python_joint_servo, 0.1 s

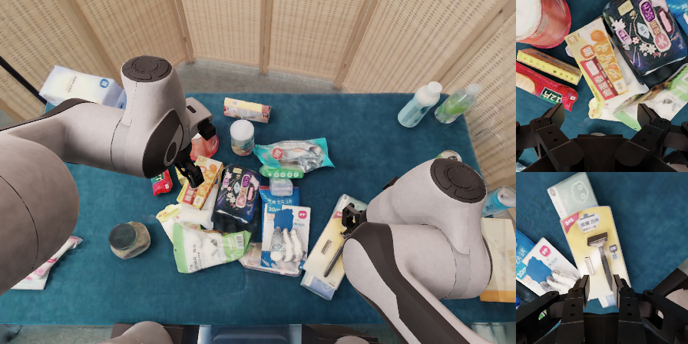R joints 12 -37 -11 -172 -2 133 5, 278 -220 177, -6 8 -99, -72 -70 -1, 28. L joints 7 -8 -16 -147 -1 134 -12, 411 190 176, -9 4 -99, -66 -75 3, 85. Camera 147 2 851, 38 1 -93, 6 -100 2
right.servo_j([0.213, -0.641, -0.187, -3.005, -0.036, 2.315, 0.095])
right.gripper.move(0.028)
left.servo_j([0.123, -0.134, -0.277, -2.561, -0.012, 2.331, -0.206])
left.gripper.move(0.085)

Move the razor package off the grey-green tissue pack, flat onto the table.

right.servo_j([0.267, -0.524, -0.225, -3.039, -0.057, 2.425, -0.049])
left.servo_j([0.129, 0.044, -0.291, -2.470, 0.048, 2.381, -0.451])
